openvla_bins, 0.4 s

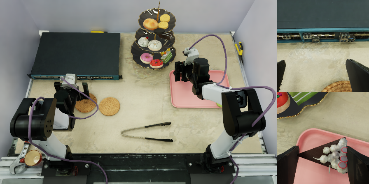R 217 -106 1059, -25 -51 82, 96 -23 14, 66. L -302 -30 1032, 0 -75 66, 100 3 4, 88. Camera 954, 1 -47 -88

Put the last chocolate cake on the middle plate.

128 127 127 128 129 127 160 128 128 128 128 128 128 255
